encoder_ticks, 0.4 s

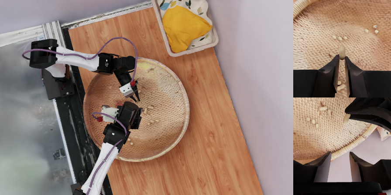R joints 49 100 98 -61 -2 -104, 306 2 230, 27 38 -89, 38 81 46, 36. L joints -18 85 48 3 53 36, 317 74 154, 23 -91 -35, -97 -21 -10, 11. Camera 282 -125 1493, 6 14 -99, 96 -28 2
2607,3181,3167,1356,2027,860,36,1843,3017,2589,2084,2647,2452,11

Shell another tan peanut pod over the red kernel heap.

2641,3206,3147,1423,2065,786,36,1802,2994,2377,2657,2514,2074,7
